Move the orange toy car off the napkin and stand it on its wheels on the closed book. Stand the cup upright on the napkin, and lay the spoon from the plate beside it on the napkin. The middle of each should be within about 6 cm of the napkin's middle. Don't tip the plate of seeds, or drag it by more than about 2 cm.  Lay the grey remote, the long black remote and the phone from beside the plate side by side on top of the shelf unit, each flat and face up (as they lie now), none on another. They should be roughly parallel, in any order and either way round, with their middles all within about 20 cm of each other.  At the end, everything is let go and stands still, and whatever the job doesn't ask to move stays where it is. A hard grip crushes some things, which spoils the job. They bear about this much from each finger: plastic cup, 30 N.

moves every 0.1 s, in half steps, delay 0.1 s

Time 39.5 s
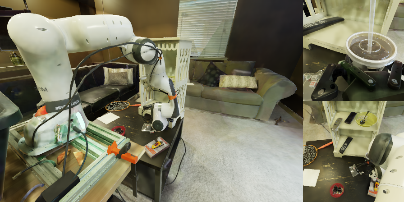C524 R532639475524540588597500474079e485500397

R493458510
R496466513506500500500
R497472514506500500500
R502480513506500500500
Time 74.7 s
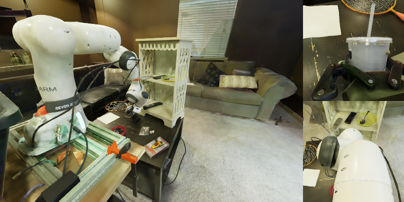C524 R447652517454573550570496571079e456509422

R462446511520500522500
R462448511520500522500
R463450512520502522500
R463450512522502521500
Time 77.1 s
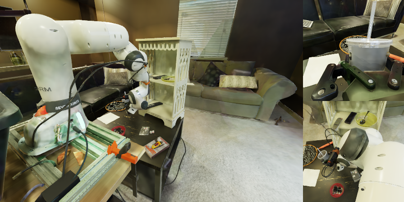C524 R434627524442530575579499561079e469506414

R486512489
R496510496
R506506503
R509506506
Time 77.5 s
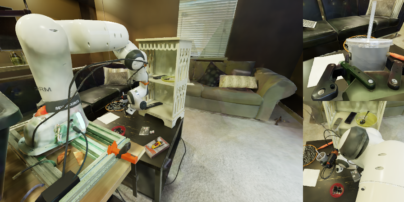C524 R431627522441531574578501562079e469505414

R506506506
R504506507
R503506506
R502506507
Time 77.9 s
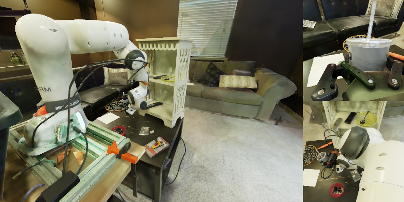C524 R432627522441531575579501562079e469505414

R499506504
R497506503
R496506501
R496504501
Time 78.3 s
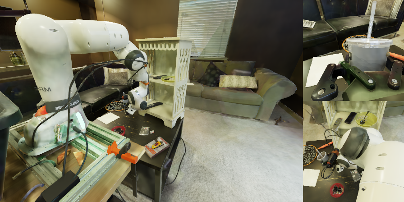C524 R432628522441531575579501562079e469505414

R497502503
hold
hold
hold
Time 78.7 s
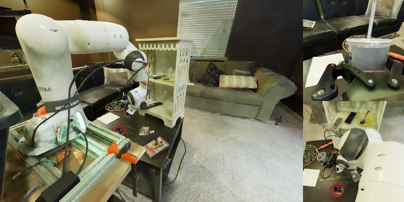C524 R432628523441531575579500562079e468506414

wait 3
R477500500
R452502504501498501500
R424502507503498503500
R403502509504498504500
R418502507e471508522
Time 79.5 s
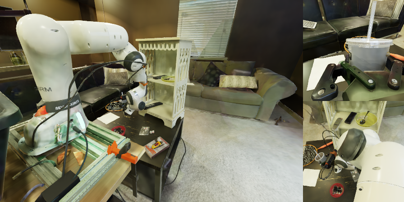C524 R424628524440529574578501563079e466507416

R418502507506500503500e468506522
R420500509507500501500
R436498505507498501500
R431498505507498501500
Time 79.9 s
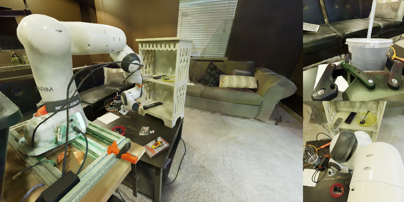C524 R412629525439527574577502563079e462509419

R425498508509498503500
R438496510509500503500e468508519
R427498513509500503500e458510523
R420500514509500503500
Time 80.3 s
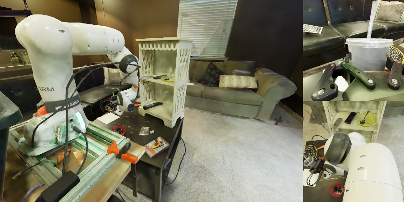C524 R402629526438524574577502564079e457510421

R432502513507498501500
R425502511507498501500
R424504513509500503500e451518519
R439502511509500503500e455512518
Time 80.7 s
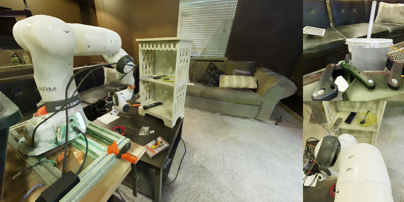C524 R390629527436521574576502565079e451511425

R428504511509500503500
R420504511507498501500
R435504510507500501500
R434510511509500503500e444524512
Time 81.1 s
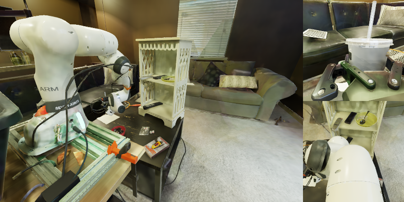C524 R379629528435518573575502566079e444514427

R432516513510500504500e437534511
R449532509510500504500
R463544506509500503500
R485548505506500503500
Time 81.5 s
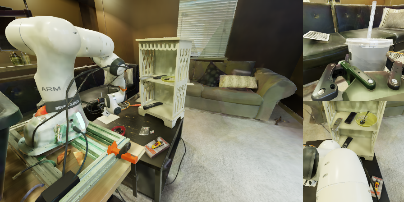C524 R370631529434515573574501567079e437518428

R500546506504502504500e455552490
R507538507504502504500e457544492
R504532507
R499524504
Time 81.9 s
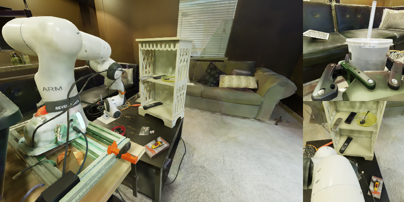C524 R371637529434512574575500566079e431523427

R499520501
R504516496
R508512489
R514512483
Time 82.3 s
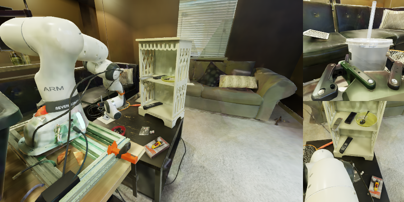C524 R371638529434511574575500567079e428525427

R517514480e494494503
R519514477e494490506
R521516473
R517516474494500497500
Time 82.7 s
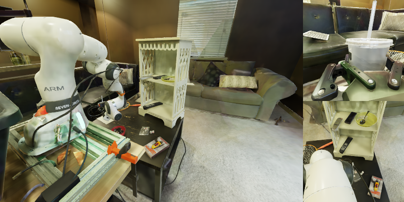C524 R372638528434508575575499566079e428525427

R518516473493500499500
R519518471491500497500
R518518473491500497500e496480510
R517516474491500497500e494482509
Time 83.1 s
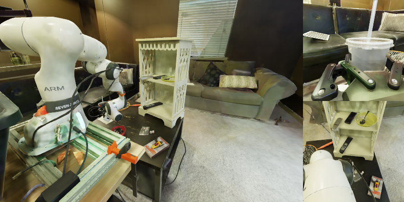C524 R373639527434508575575500566079e427525427

R514516477493500496500
R510516481493500496500
R508516483493500496500
R508516483491500497500
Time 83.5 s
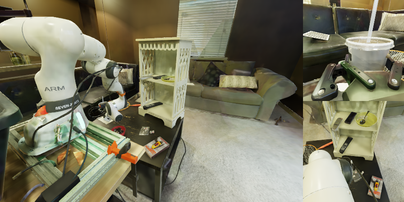C524 R374639526434508575575500566079e427524427

R507514484493500496500
R505514486494500497500
R501512490
R498510493
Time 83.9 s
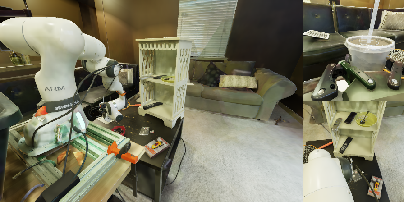C524 R376639525434510575575500566079e427523428

R496510496
R496508496
R494508497
R494508497
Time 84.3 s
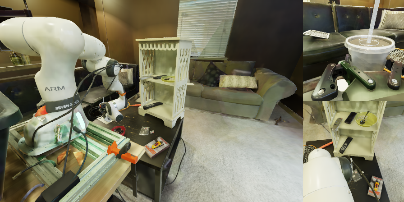C524 R376640524434511575575501566079e427523428

R496506499
R496504501
R496500501
R497498503
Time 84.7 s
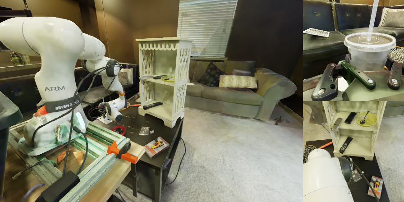C524 R375641524434512574575501566078e427523428

R499496504
R499496504
R499496504
R499496504
R499496504
R500498503
R500498503
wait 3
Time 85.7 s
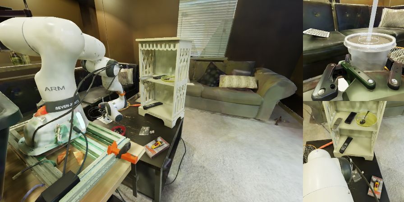C524 R375641524434512575575501566078e427523428

hold
hold
hold
R501498499500500500507
R501498499500500500507
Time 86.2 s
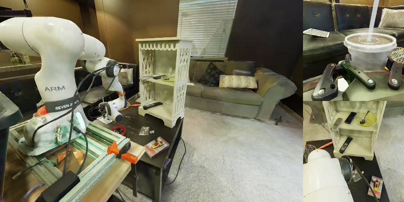C524 R375641524434512575575501566080e427523428

R501498499500500500505
hold
R503498500
R503498500
hold
R503498500
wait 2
R515498484499500499500
R526496470497500497500
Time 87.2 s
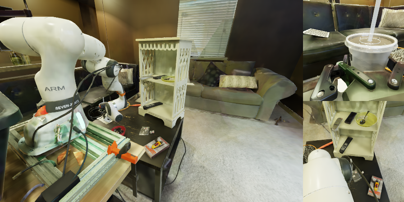C524 R375641524434512575575501566085e428523428

R540494453494500494500
R548490444493498493500
R550470443489498492500
R547450445487498490500
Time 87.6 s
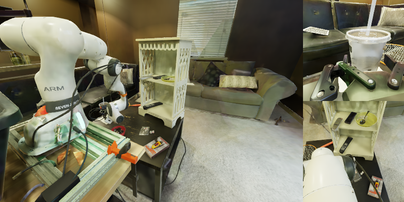C524 R381642518435515575576500565085e431518429

R537410450483498486500e518338534
R532376453478496482500e509298531
R529356453476496479500
R533346451473500474500
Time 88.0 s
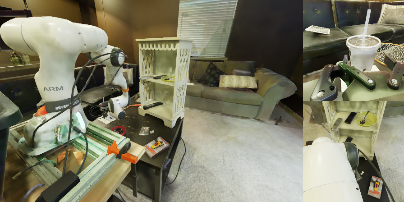C524 R386630514435521573575501567085e435501431

R532366453474502475500
R527390451477502478500
R518430459481502485500
R512464467486504489500
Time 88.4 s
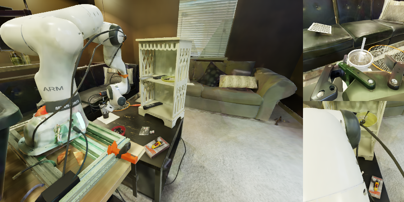C524 R389613510436532570574499568085e436479432

R508488477489504495500
R508502486490506496500
R510506493493506496500
R511504497493506496500
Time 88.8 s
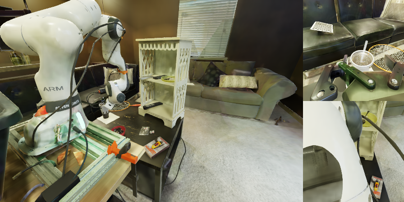C524 R389611508437535569574500567085e435473431

R508500500494504494500
R504496501
R501494501
R500496500
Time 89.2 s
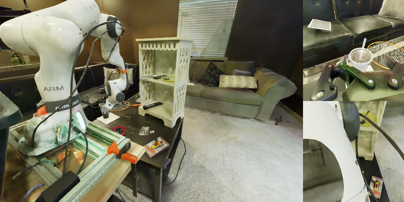C524 R390612508439538570575499566085e434472431

hold
hold
R503504500
hold
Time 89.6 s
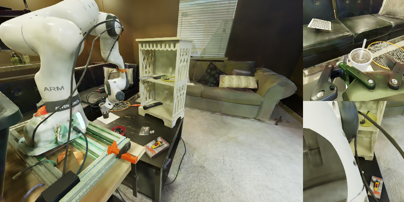C524 R390611507439538569575500566085e433471430

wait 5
R500504500e504506501
R500506494500496500500e506506500
R503512486499492496500e508506500
R507520473498486493500e513508498
R511530460496478487500e516508498
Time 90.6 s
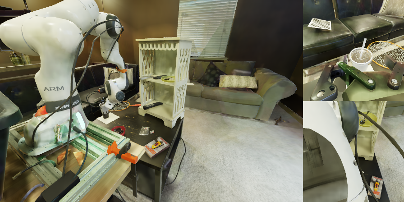C524 R390612506438539568574500567085e434471430

R517538447495472485500e520508497
R523544439494468480500e523508497
R531548430494464477500e525508497
R538552423495460473500e527508495
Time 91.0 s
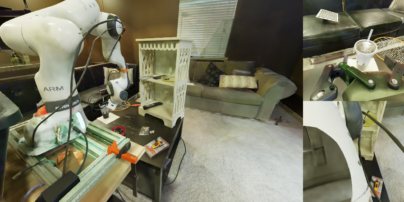C524 R393617498433547558564497577085e436472430

R545556416495456470500e528508494
R556558410498452468500e531508494
R566560405498448465500e532510492
R579560404499444463500e534510491
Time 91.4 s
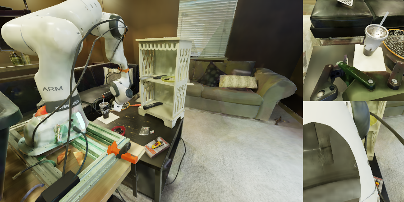C524 R402625485431560540545492589085e440472429

R590558404501442462500e535510489
R602556406502440460500e535510489
R610554409505438460500e537510488
R617552416506434459500e537510488
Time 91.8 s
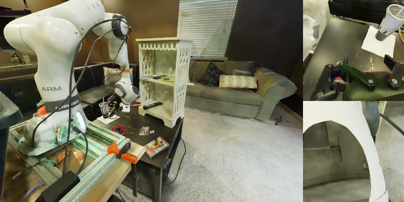C524 R417634472436574520517487598085e445473427

R623548421508432460500e538510487
R629542430509432459500e538510487
R633538440511432460500e538510484
R633532451512430462500e538510484
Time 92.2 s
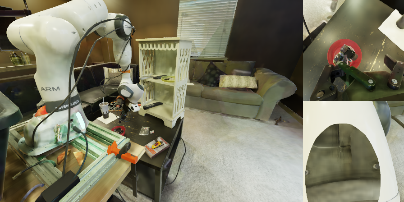C524 R438640462450587504482485597085e450474425

R632528461513430463500e538510484
R627522472515430464500e536510482
R620518482516430466500e536510482
R612512491518430467500e535508481
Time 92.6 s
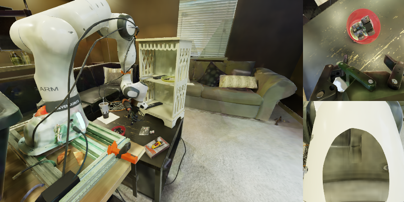C524 R459643458469595497449486585085e456475423

R602508498519430469500e534508482
R592504505519432471500e532508481
R581500511519434474500e531508482
R568498516519436477500e531508482
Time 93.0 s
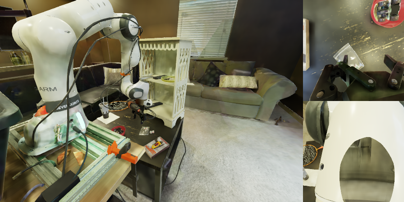C524 R475643460486599499424490564085e460475420

R555496517518438478500e529508481
R546496519518440481500e528508483
R536496518517444483500e525508483
R527494515517450486500e524508484
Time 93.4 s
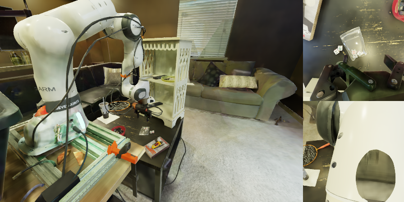C524 R483641465496600507409494540085e464476418

R520494514515454487500e522508485
R513496510513458490500e520506486
R507496507511462491500e517506488
R504498504510468493500e515506490
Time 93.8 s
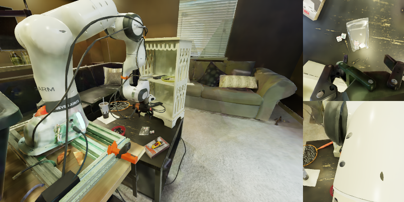C524 R486639468500599514403497523085e466476416

R501500501507472496500e511506491
R500502497504478496500e510506493
R499504496503484497500e507504496
R497504494501488499500
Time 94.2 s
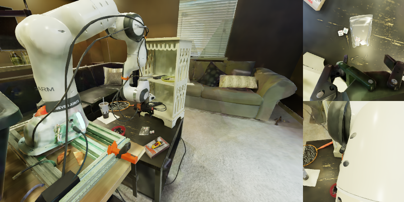C524 R486638470501599517401499514085e467476415

R498506493500492500500
R497506492500492500500
R498506493500494500500
R498506493
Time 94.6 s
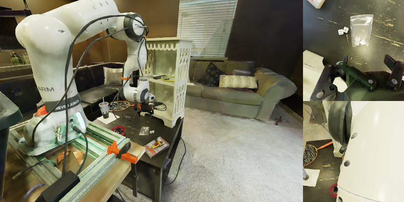C524 R486638469501599517401499512085e468477415

R500504494
hold
hold
hold
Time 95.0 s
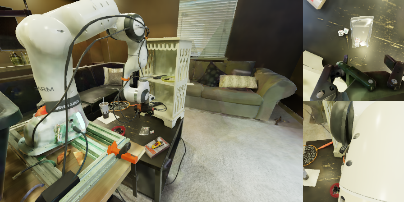C524 R486639469501599517401499511085e468478414

hold
R500520503
R499540504
R499568507
R502592513
R505594515
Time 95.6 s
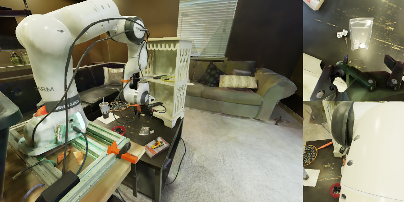C524 R485645468500599517401498511085e469482415

R506596520
R507590521
R507576521
R507564521
